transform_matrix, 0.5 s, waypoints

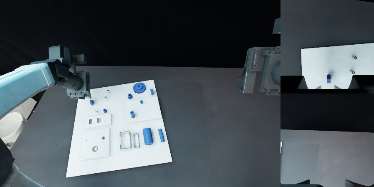R 341 -253 233, 74 -1 -67, -1 -100 0, 73. L 397 311 71, 44 6 -90, 12 -99 -1, 26. Camera 90 9 561, 56 12 -82, 7 -99 -9
right matrix: 0.673 -0.009 0.739 0.341 -0.003 -1.000 -0.010 -0.253 0.739 0.004 -0.673 0.233; gripper: 0.073
left matrix: 0.891 0.119 0.438 0.397 0.101 -0.993 0.062 0.311 0.443 -0.011 -0.897 0.071; gripper: 0.026

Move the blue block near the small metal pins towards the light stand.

right matrix: 0.674 -0.009 0.739 0.341 -0.003 -1.000 -0.010 -0.253 0.739 0.004 -0.674 0.233
left matrix: 0.907 0.109 0.408 0.390 0.098 -0.994 0.048 0.309 0.411 -0.004 -0.912 0.059
